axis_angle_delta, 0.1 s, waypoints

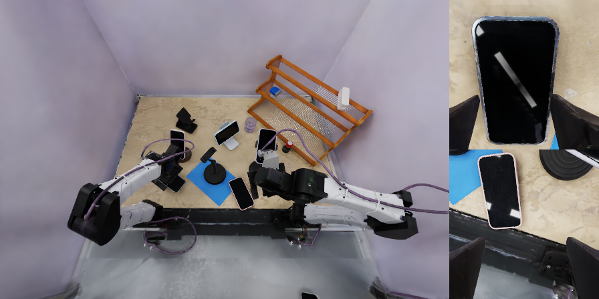R 104 -140 178, 52 22 -82, 29 -95 -7, 89. L 180 271 35, 22 35 -91, 83 -55 -1, 76. Camera -108 12 855, 48 0 -88, 0 -100 1

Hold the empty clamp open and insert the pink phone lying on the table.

right position: -1.5 3.8 -5.7; rotation: -0.29 -0.31 0.90 5.0; gripper: 8.9
left position: 1.3 1.1 7.7; rotation: -0.42 0.91 0.05 0.4; gripper: 3.5
